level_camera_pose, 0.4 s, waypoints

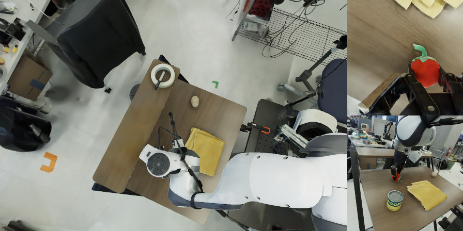R -48 916 -19, 0 100 0, 21 0 -98, 39. Camera 949, 0 97 22, 100 0 0
R488729245500600500521500402039

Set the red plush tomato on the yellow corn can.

R508711219500600500555500417000
